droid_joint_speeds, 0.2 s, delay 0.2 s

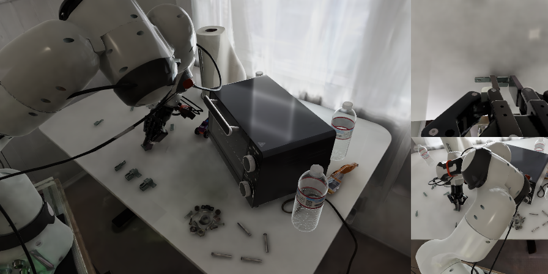R joints -27 60 57 -113 -36 109 -130, 361 254 18, -58 -4 -81, 7 -100 0, 21. Camera 190 -541 647, 35 70 -62, 86 -51 -9

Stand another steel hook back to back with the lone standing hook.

[0.00, 0.00, 0.00, 0.00, 0.00, 0.00, 0.00, 1.00]
